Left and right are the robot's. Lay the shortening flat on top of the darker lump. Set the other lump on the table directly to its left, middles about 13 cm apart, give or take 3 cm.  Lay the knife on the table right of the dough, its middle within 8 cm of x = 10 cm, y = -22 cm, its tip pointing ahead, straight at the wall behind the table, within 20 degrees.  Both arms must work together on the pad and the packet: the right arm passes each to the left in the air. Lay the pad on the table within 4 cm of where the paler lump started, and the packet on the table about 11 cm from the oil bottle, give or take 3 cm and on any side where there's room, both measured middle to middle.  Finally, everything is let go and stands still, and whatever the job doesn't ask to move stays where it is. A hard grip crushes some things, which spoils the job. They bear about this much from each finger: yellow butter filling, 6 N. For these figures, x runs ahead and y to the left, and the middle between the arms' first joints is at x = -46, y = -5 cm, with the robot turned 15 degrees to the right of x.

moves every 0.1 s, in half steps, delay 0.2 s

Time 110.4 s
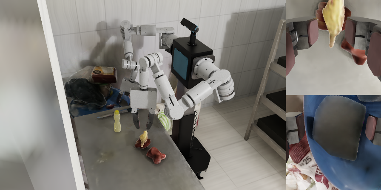C535 R451855713470595510410468529101e459707765 L496775547498600497600502491053e541728525

R508500497506496514500
R506498500508498512500
R507496495506498511500
R507494495505500510500e508500446
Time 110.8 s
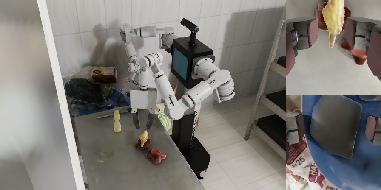C535 R452855714461591514413458527101e459708755 L496775547498600497600502491053e541728525

R504498498e505494467
hold
hold
hold
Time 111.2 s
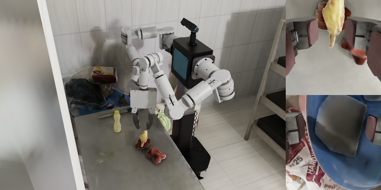C535 R454855713458589516415455526101e460709748 L496775547498600497600502491053e541728525

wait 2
R500500503499502501500
R502502504
R502502504500502503500
R502502504499504504500
